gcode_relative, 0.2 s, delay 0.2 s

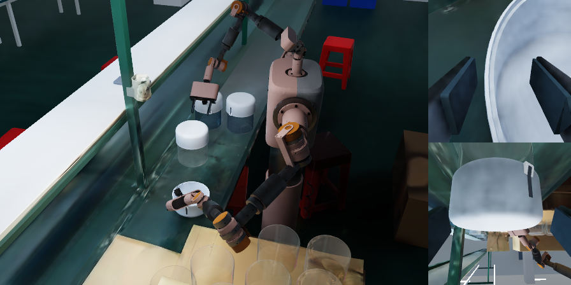R 457 -301 227, 10 75 -66, -99 13 0, 78. L 480 231 58, 47 -58 -67, -77 -64 2, 40. Camera 108 1615 1360, 12 -82 -56, -99 -14 0

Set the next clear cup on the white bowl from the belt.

T2 G91 G1 X-3.5 Y4.2 Z9.9 A0.0 B0.0 C0.0 S39.6
